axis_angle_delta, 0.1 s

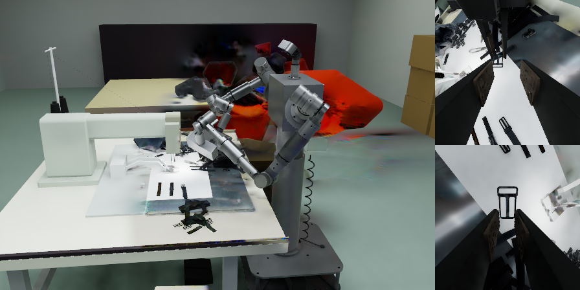R 378 -65 89, 44 11 -89, 77 -56 31, 18. L 387 1 124, -14 -65 -74, -77 54 -33, 34. Camera 504 1777 839, -9 -93 -34, -99 10 0

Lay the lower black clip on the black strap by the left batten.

right position: -0.8 1.5 0.1; rotation: 0.19 -0.88 0.43 2.3; gripper: 1.5
left position: 0.0 0.0 0.0; gripper: 3.4
